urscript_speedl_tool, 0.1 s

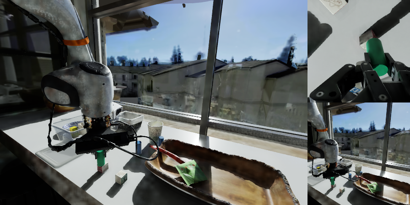R -196 312 457, -15 93 34, -92 -1 -38, 29. Camera 389, 1 22 98, 100 -2 0

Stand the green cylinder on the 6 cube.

speedl(in_tool([-0.003, 0.003, 0.000, 0.00, 0.00, 0.00]), a=5)
rq_move(254)
